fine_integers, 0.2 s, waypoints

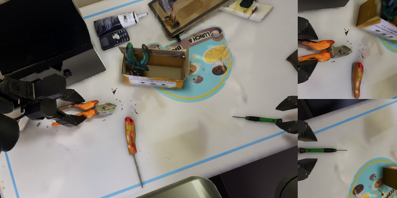R 167 -414 83, 19 37 -91, 89 -46 0, 38. L 399 96 35, -13 -48 -87, -97 24 1, 45. Camera 144 -16 970, 22 -9 -97, -37 -93 0
16721,-41401,8292,-24488,-14916,-5374,3766,39892,9636,3461,16611,-21183,4290,4470

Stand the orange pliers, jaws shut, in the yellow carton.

16715,-41390,8287,-24478,-14920,-5373,3868,39754,9266,5483,16547,-21232,4413,0
